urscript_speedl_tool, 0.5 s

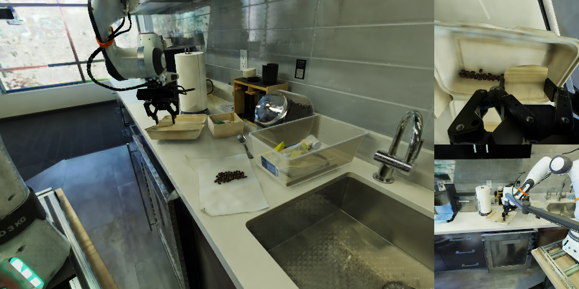R -238 341 881, 1 99 10, -100 1 -3, 67. Camera 418, -2 46 89, 100 5 0

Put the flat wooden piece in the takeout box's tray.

speedl(in_tool([0.003, 0.000, 0.072, 0.01, 0.00, 0.02]), a=5)
rq_move(179)
